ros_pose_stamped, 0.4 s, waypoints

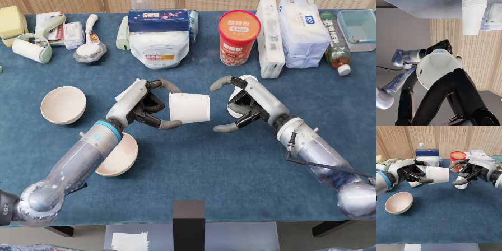R 343 -58 163, -4 100 -1, 100 4 0, 88, tips -33 69 139, -34 150 136, -35 79 81, -47 80 67, -56 85 47. L 341 29 167, 1 -100 0, 100 1 0, 63, tips 27 83 129, 41 141 136, 33 87 75, 49 84 63, 61 85 46. Camera -1 0 701, 49 1 -87, 0 -100 -1
right_pose: {position: {x: 0.3434, y: -0.0579, z: 0.1626}, orientation: {x: -0.491, y: -0.512, z: -0.489, w: 0.507}}
right_gripper: {position: 0.0879}
right_thumb: {thumb_x: -0.0334, thumb_y: 0.0689, thumb_z: 0.1393}
right_index: {index_x: -0.0337, index_y: 0.1503, index_z: 0.1362}
right_middle: {middle_x: -0.0346, middle_y: 0.0786, middle_z: 0.0808}
right_ring: {ring_x: -0.0467, ring_y: 0.0804, ring_z: 0.0673}
right_little: {little_x: -0.0558, little_y: 0.0849, little_z: 0.0469}
left_pose: {position: {x: 0.3408, y: 0.0293, z: 0.1672}, orientation: {x: 0.495, y: 0.502, z: -0.499, w: 0.503}}
left_gripper: {position: 0.0632}
left_thumb: {thumb_x: 0.0266, thumb_y: 0.0826, thumb_z: 0.1293}
left_index: {index_x: 0.0410, index_y: 0.1408, index_z: 0.1358}
left_middle: {middle_x: 0.0330, middle_y: 0.0865, middle_z: 0.0753}
left_ring: {ring_x: 0.0491, ring_y: 0.0844, ring_z: 0.0629}
left_little: {little_x: 0.0608, little_y: 0.0851, little_z: 0.0461}

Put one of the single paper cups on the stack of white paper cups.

right_pose: {position: {x: 0.3433, y: -0.0259, z: 0.1626}, orientation: {x: -0.491, y: -0.512, z: -0.486, w: 0.511}}
right_gripper: {position: 0.0872}
right_index: {index_x: -0.0336, index_y: 0.1503, index_z: 0.1361}
left_pose: {position: {x: 0.3418, y: 0.0282, z: 0.1674}, orientation: {x: 0.495, y: 0.502, z: -0.500, w: 0.504}}
left_gripper: {position: 0.0495}
left_thumb: {thumb_x: 0.0268, thumb_y: 0.0819, thumb_z: 0.1298}
